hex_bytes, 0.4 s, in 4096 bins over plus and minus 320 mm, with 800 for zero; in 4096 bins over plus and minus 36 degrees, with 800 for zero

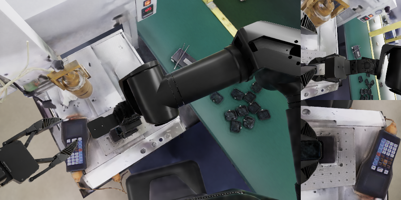R -106 697 77, -30 94 -17, -52 -1 86, 37. L -210 494 46, 59 54 60, 59 22 -78, 59. Camera 754, 0 97 25, 100 0 0

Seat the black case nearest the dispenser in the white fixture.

7FD7FE80F800800800BA88008008008008008005BF
